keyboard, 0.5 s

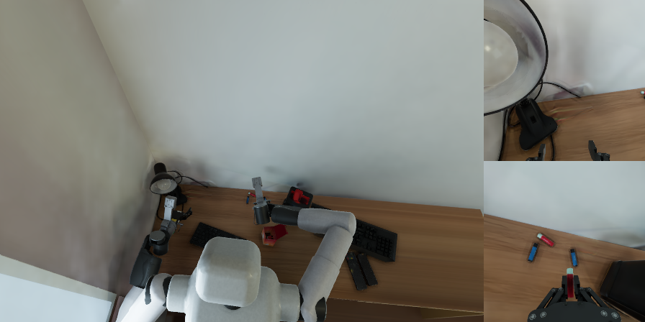R 140 1267 568, 11 83 55, 98 -18 8, 9. L -258 1235 514, 17 58 80, 98 0 -21, 70. Camera 1362, 2 84 54, 100 -3 0

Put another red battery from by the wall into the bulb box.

R> d8 r32 s41 k7 q18 l4 x9
